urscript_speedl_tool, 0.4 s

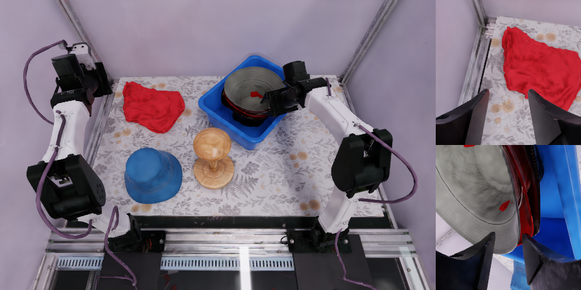R 165 687 569, -19 84 50, 27 54 -80, 35. L -416 588 594, -15 45 88, 99 0 17, 50. Camera 859, -2 86 51, 100 2 0

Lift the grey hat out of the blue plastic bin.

speedl(in_tool([0.000, 0.000, 0.003, 0.00, 0.00, 0.00]), a=5) # right
rq_move(158) # right
speedl(in_tool([0.000, 0.000, 0.000, 0.00, 0.00, 0.00]), a=5) # left
rq_move(118) # left
